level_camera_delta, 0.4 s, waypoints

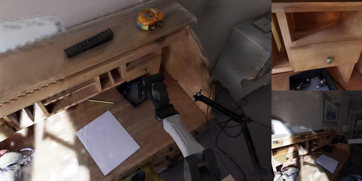R 48 820 599, -33 23 92, 94 0 33, 73. Camera 1025, 0 82 57, 100 0 0

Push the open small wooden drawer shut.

done
